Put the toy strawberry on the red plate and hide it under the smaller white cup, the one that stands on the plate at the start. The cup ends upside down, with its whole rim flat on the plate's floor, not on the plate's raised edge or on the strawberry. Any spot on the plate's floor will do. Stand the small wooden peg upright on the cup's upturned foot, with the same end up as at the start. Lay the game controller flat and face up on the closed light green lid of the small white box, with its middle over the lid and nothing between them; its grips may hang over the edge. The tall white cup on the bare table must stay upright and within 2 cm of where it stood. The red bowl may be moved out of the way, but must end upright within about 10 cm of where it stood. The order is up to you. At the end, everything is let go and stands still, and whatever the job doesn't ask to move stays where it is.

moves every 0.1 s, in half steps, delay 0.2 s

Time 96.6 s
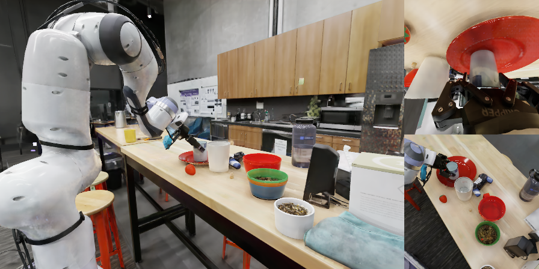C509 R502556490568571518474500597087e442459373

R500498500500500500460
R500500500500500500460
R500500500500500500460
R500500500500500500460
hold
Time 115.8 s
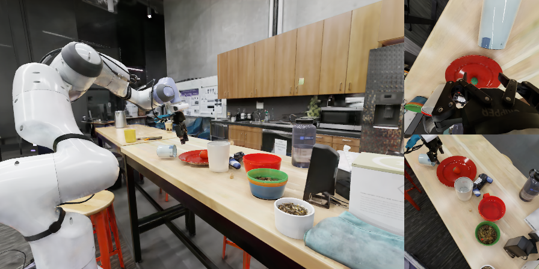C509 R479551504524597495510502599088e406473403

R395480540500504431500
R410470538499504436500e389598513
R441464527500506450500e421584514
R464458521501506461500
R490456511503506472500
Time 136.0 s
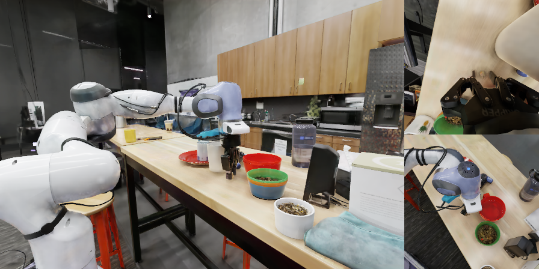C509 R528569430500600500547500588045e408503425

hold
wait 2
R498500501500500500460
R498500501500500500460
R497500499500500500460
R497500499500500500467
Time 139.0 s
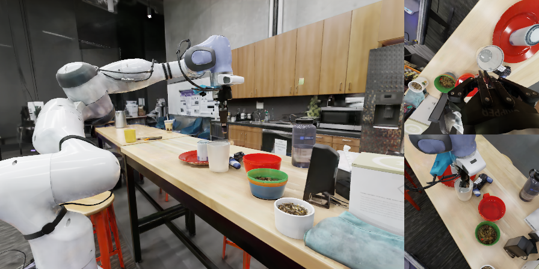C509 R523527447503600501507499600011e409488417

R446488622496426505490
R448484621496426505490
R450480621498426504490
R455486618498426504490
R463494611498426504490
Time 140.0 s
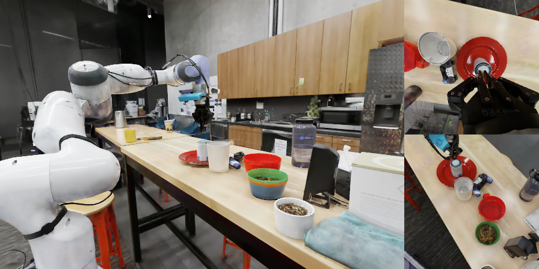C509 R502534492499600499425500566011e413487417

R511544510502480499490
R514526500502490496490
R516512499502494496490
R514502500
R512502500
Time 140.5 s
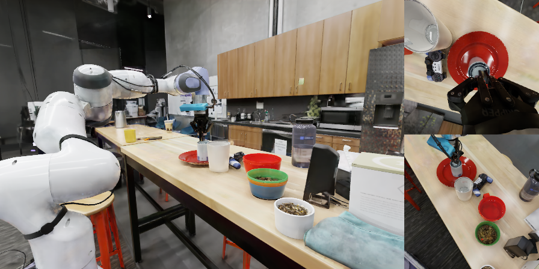C509 R501544496499600499415499552011e413489419

R512502500
R512502500
R512502500
R509502499
R505502497
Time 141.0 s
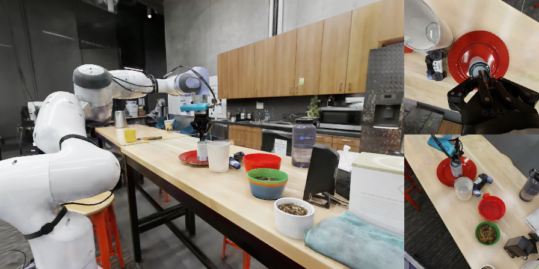C509 R502544497499600499414500551011e413489419

R502502496
hold
hold
hold
hold
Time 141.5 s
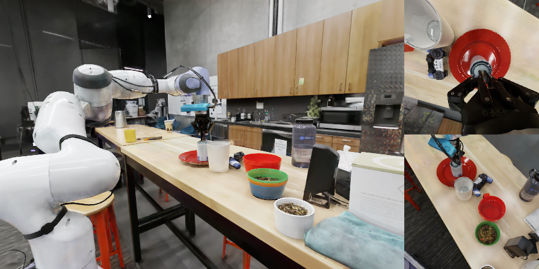C509 R503544497500600500414500551011e413489419

hold
hold
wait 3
R499502498498500501540
R499502498498500501540
R497502499499500503540
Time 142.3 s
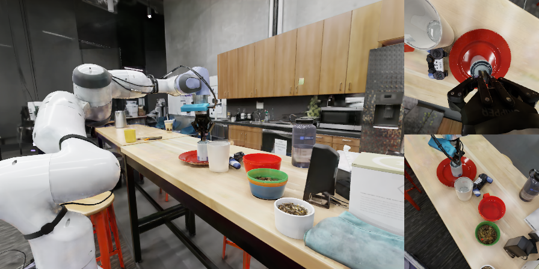C509 R503544496500600500414500551011e412489419

R496496505501500502540
R496496508501500502540
R496494508503500501540
R496490508503500501530
R500488507503500501521
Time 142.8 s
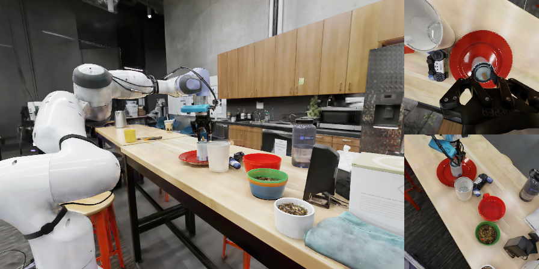C509 R503546495500600499414501551056e412489419

R500486507503500501511
R500486507
R500488507
R501490504
R501494502
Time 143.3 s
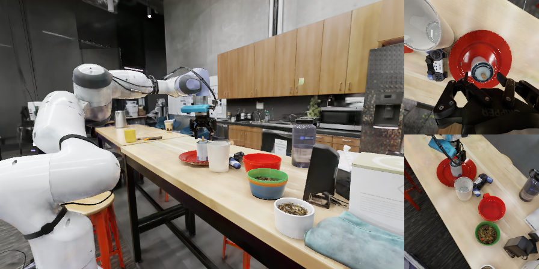C509 R503546496500600499414500551082e412489419

hold
hold
hold
hold
R499492498
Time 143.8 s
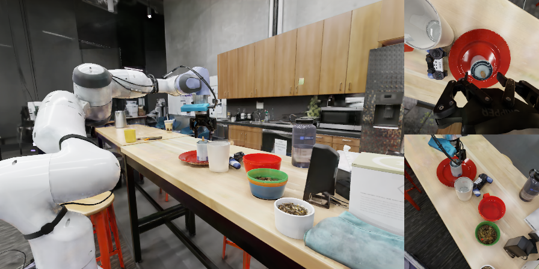C509 R503545497500600500414500551082e413489418

R500484500
R506468498499496498500
R512456497501492497500
R527456494503480498500
R543462489505468497500
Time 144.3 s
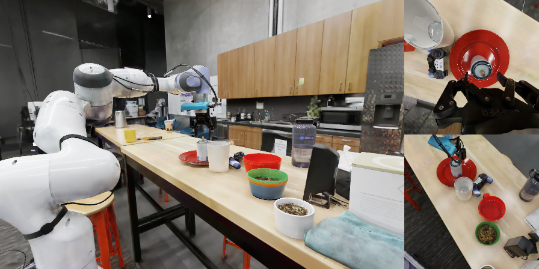C509 R503542497500600500413500550082e414488418

R561480484506452498500
R575498479508440497500
R583512477509432496500
R586520477511430495500
R583520474514428496500
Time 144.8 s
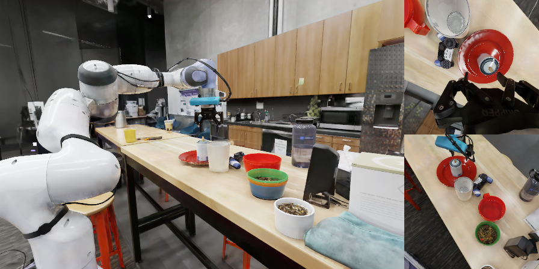C509 R510537495500600504405499532082e419487418

R580518469515428497500
R574518463516426499500
R572518460517426501500
R567522456518426502500
R561526455518428502500
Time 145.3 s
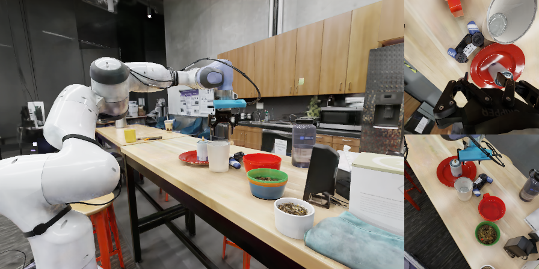C509 R527540488497600509401498488082e429485416

R555532452517428503500
R548536449515428505500
R536534453512434504500
R528532455511440505500
R516522470506452506500e535512499
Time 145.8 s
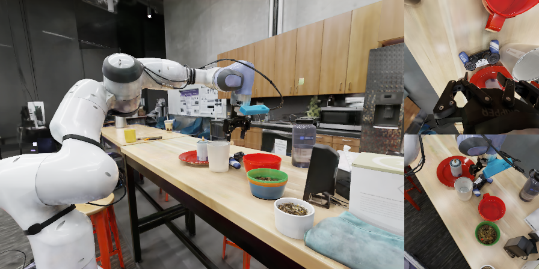C509 R541545476488598516418499443082e441483412

R508516480505464504500e526516502
R502510496503476501500
R501512504499486498500
R500514507498492497500
R502514506496494498500
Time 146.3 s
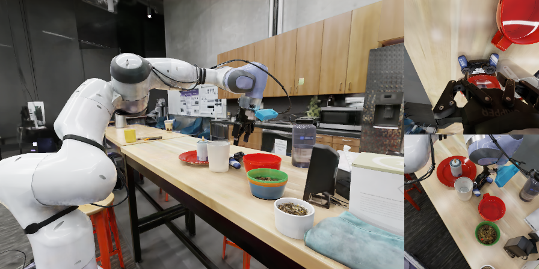C509 R544547469480597517434500425082e448484410

R502514503
R502512503
R504512502
R503508501
R504504499
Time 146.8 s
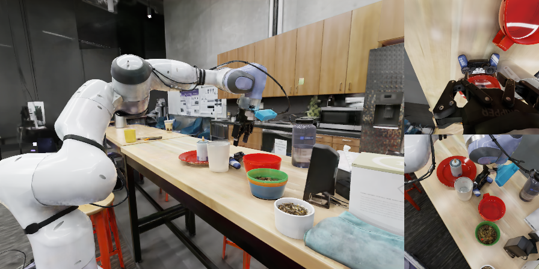C509 R544548470480597516436500423082e448485411

R502498499
R502496499
R499496498
hold
hold
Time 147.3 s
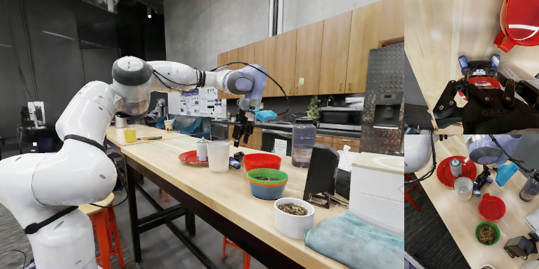C509 R544549470481597515437499423082e448486412

hold
R495510503
R493522504
R489546509501502502500
R486570512
R486574512e474522526
R490568511e472522526
R496548508501504494500
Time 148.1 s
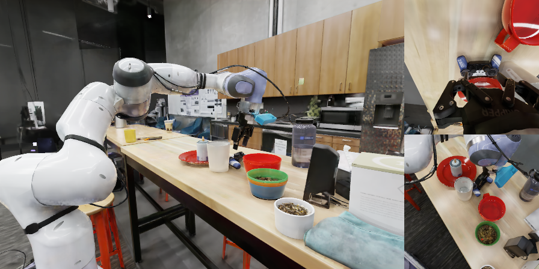C509 R543552470479597515436498423082e448487413

R502528503500504493500
R503512501502504492500
R504504499502502492500
R504504499503502493500
R503506501503502493500
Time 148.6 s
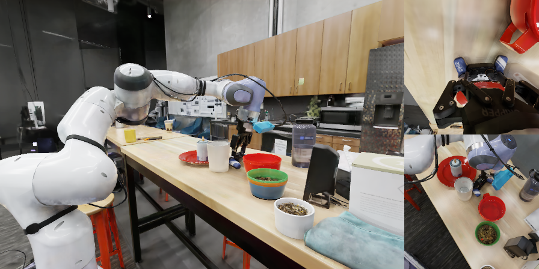C509 R541561472478596515436497423082e446490416

R501506502
hold
hold
R497496499
R497494499
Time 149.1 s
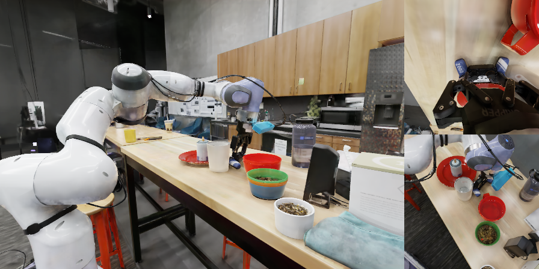C509 R542562472481597515436500424082e444490416

R498494501
R498496501
hold
hold
hold
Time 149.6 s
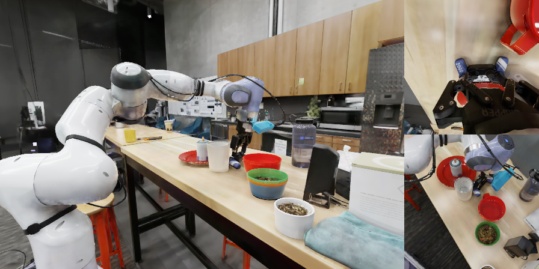C509 R542561472481597516435500424082e444489416

hold
R498502501498500501460
R500502500498500501460
R500502500498500501460
R502502499498500501460
R502500499498500501460
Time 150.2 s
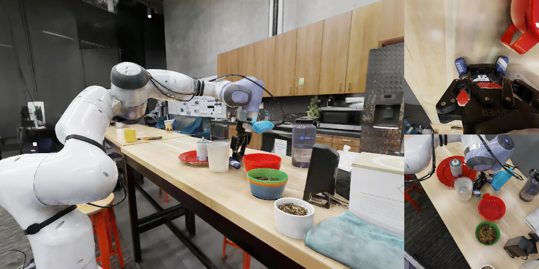C509 R542561472481597516435500424066e444489416

R502500499498500501460
R502500499498500501460
hold
hold
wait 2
R502496499
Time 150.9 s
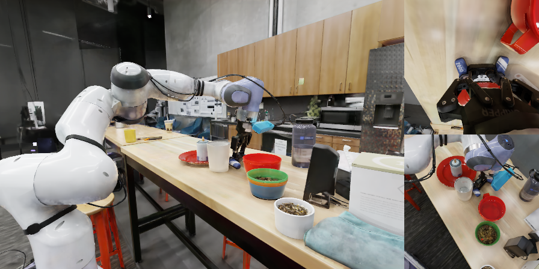C509 R542561472481597516435500424064e444489416

R502490499
R503472501
R504454502
R506424506
R508400509
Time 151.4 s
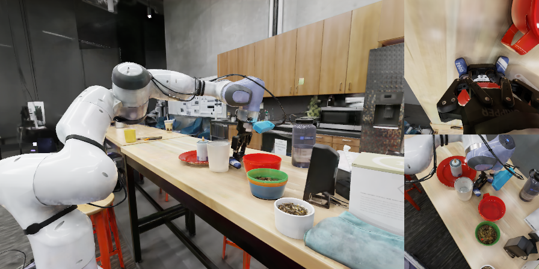C509 R542561472481597516436500423064e445489416

R508372509e527490482
R507354507e535490477
R502342499
R494340499502506499490
R476350478502514499490
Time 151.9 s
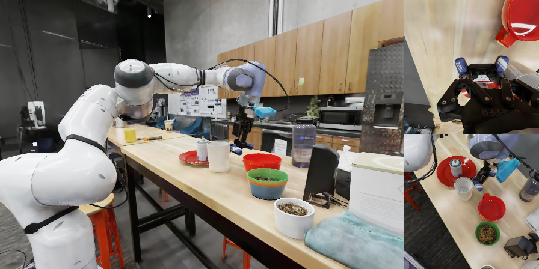C509 R544543473480597515436499423064e450488413

R461360459502520499490
R434384426500530500490
R412406402501538502490e365424474
R392432382502544503490e332420467
R382452367506546506490
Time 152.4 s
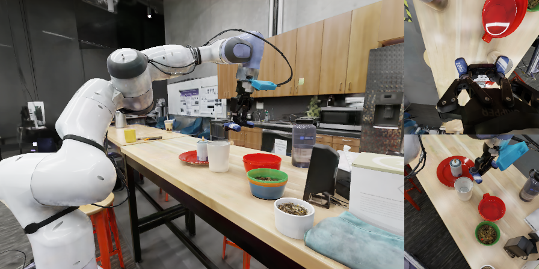C509 R541518465484598516429500429064e448481407

R384474356508548504490
R395488351509550503490
R412502345508552502490
R426508340506552498490
R443510334504552495490e382516491
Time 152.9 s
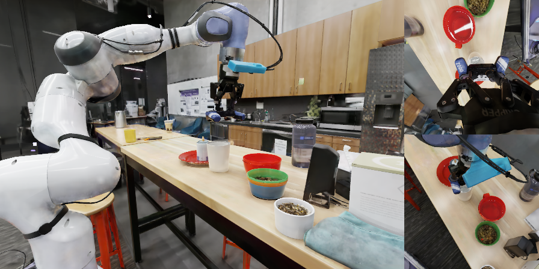C509 R523507439486597519413497451064e421470402

R451508331502552492490e395520497
R468506332502552492490
R486504332502552489490
R514504335502552489490
R536502340501550490490e503490486
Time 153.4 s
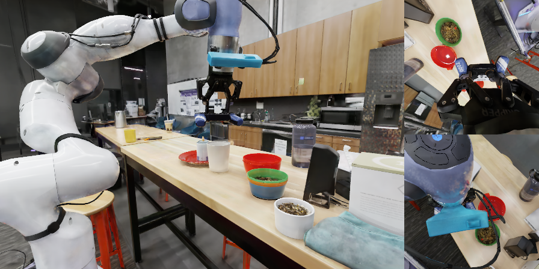C509 R515507407491597523402495480064e408470399

R565500347501550490490e532474472
R587498356502550492490
R612496371504550495490
R628492382505550497490
R647490399505548497490e597442400
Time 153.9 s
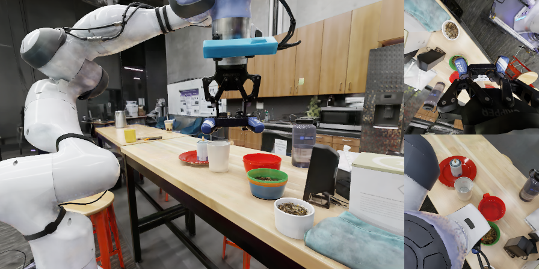C509 R523509378501597523401499512064e412467396

R660490412503548498490e600444379
R667490426505546497490
R675492435505546497490
R681494444507546496490
R677494453508546495490
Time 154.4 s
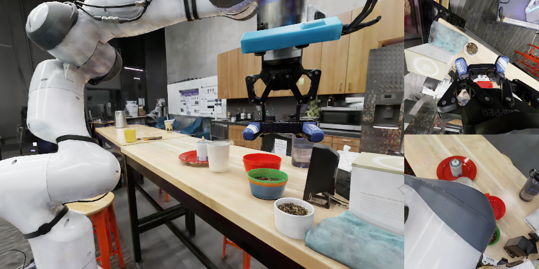C509 R549511358509598519409500542064e429459380

R636486473513534494490
R639484483517534493490
R653488481517538493490
R662502487516538495490e640580334
R662522499518536498490
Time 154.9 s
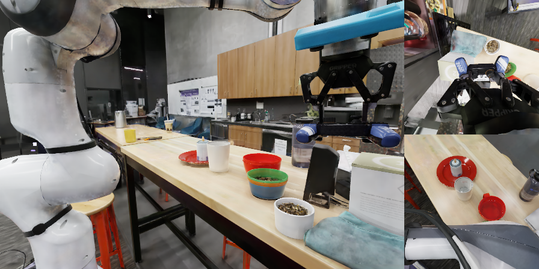C509 R574511347514598512422504563064e446457349

R630536508516528502490
R594530515509520503490
R551514519505512504490
R522502519501506504490
R504498521
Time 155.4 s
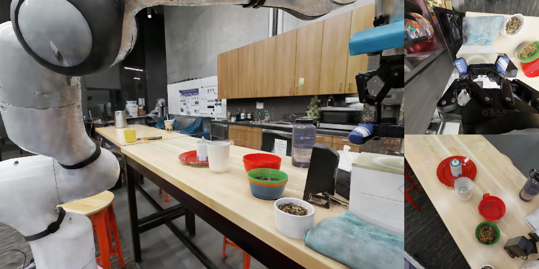C509 R598513342521596516436501577064e465469328

R497500521496500505490
R495506522496500505490
R495510522496500505490
R498510518496500505490
R498506511
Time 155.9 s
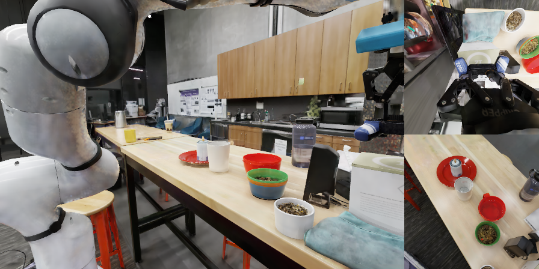C509 R600512343521596517438499578064e468472328

R498502504
R498498497
R497498495
R497498495
hold
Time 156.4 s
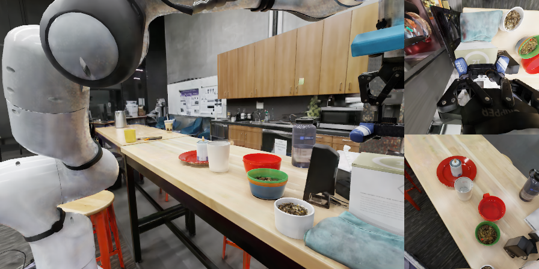C509 R600513345519597516438499578064e470472329

hold
hold
hold
hold
hold
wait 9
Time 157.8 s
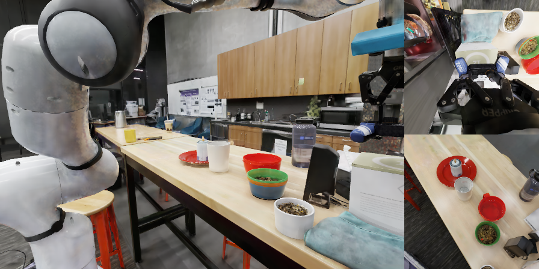C509 R600513344519597515438499578064e469472329

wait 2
R506508501502496499490
R511516498502492499490
R517534496502488499490
R524548496501486497490
R526552495501488497490
R528548496502490496490
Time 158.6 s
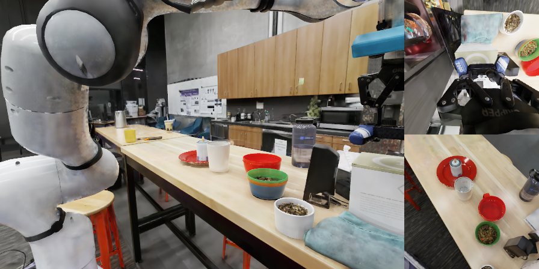C509 R599515344517597515436499577064e469472329

R524532496502494496490
R522518497501496494490
R521508496499498496490
R521504498498498494490
R521504498499498496490
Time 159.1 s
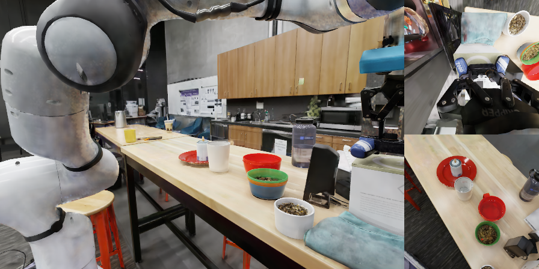C509 R600521344516597517433498574064e471473328

R519504500499498496490
R517506501
R516506502
R511504502
R507500503
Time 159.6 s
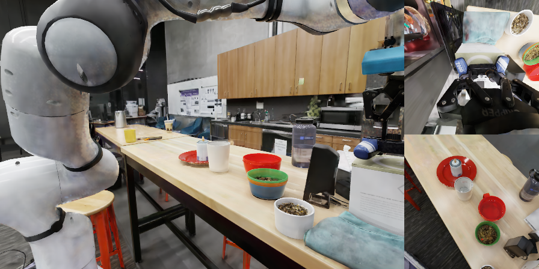C509 R601521343517597516433499574064e471474327

R504496499
R502496499
R501498497
hold
hold
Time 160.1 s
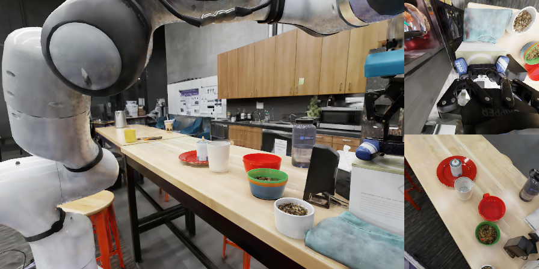C509 R602522344518597517432500574064e472474327

hold
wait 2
R497500499500500500524
R497500499500500500524
R497500499500500500524
R497500499500500500517
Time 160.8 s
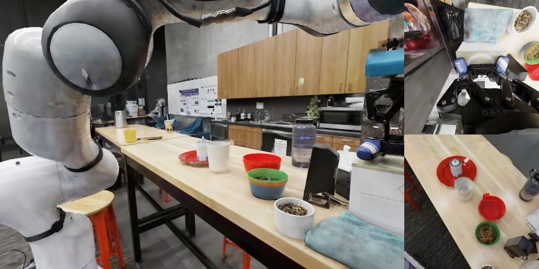C509 R603522344518597517432500574067e472474327

R497502502500500500508
R497502502
R497502502
R497502502
R497502502
R497502502
R497502502
R496502501
R494490499
R493478497
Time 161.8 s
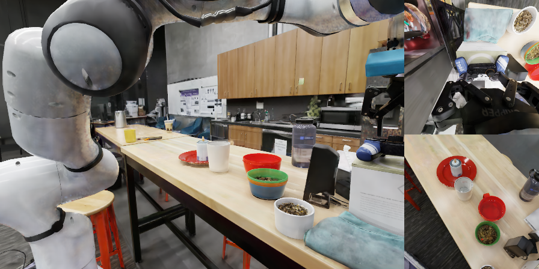C509 R603522344518597517432500574088e472474327

R478448495502500499500
R462422496503500498500
R434402498507500496500
R411394499508500495500
R409418500507500496500
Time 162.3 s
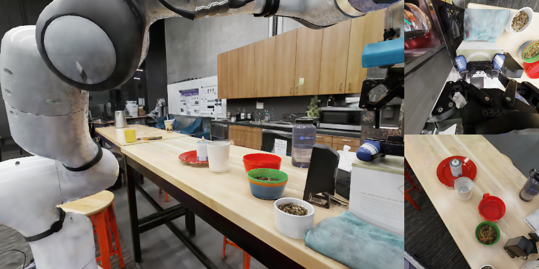C509 R601515344520596518432500574088e469472328

R417446497501500497500
R443478497
R467496498
R486504497
R496502498
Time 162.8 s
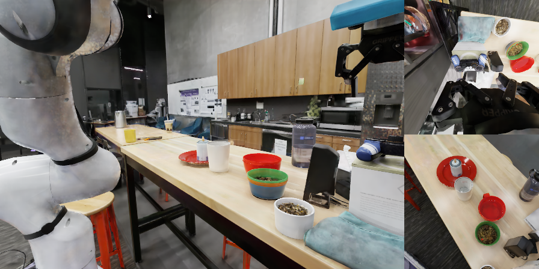C509 R589501345524594523432499573088e456463332

R502498496
R502492496
R502492499
R501492502
R501496502
